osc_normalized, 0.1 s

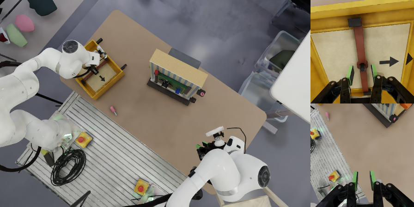R 435 -320 290, -5 43 -90, 83 -48 -27, 26. L 439 424 43, 0 -1 -100, -18 -98 1, 40. Camera 361 -111 1267, 11 8 -99, 59 -81 0

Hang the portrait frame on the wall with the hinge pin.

[0.017, 0.088, -0.023, -0.037, 0.044, 0.035, -0.14, 0.001, 0.001, 0.065, 0.000, 0.000, 0.000, 0.02]
